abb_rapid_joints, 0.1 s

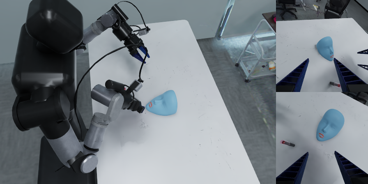R joints -18 -20 31 -140 -16 97 -80, 330 -36 158, 51 38 -77, 63 -77 4, 71. L joints -9 26 19 -124 64 82 97, 411 195 220, 61 -57 -55, -46 -82 35, 70. Camera 230 -629 1144, 9 55 -83, 99 -16 0
T_ROB_R: MoveAbsJ [-17.8,-20.0,30.9,-140.0,-16.1,96.6,-79.7], vmax, fine, tool0;
T_ROB_R: g_MoveTo 71.2;
T_ROB_L: MoveAbsJ [-8.7,26.3,19.5,-124.0,64.4,81.6,97.2], vmax, fine, tool0;
T_ROB_L: g_MoveTo 70.1;

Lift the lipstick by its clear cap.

T_ROB_R: MoveAbsJ [-21.9,-19.3,36.3,-137.5,-17.5,98.0,-78.7], vmax, fine, tool0;
T_ROB_R: g_MoveTo 64.3;
T_ROB_L: MoveAbsJ [-10.1,27.7,21.0,-119.7,70.7,83.0,100.4], vmax, fine, tool0;
T_ROB_L: g_MoveTo 62.9;
